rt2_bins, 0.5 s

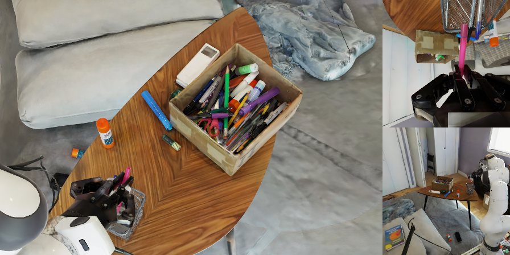R 621 -206 200, 45 73 -51, -85 53 1, 9. Camera 726 -559 1106, 3 45 -89, 100 -6 0

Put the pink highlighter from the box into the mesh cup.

0 125 125 125 127 127 131 255
